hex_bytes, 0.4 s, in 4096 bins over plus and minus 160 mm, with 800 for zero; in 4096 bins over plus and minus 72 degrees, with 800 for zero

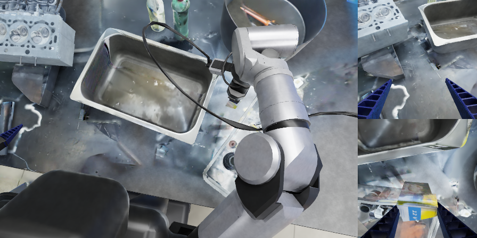R 188 681 261, 0 100 0, 48 0 88, 62. L -568 657 170, 43 57 70, 85 2 -53, 103. Camera 874, -2 97 24, 100 2 0

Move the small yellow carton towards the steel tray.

81B80792D800800800729800800800800800800000
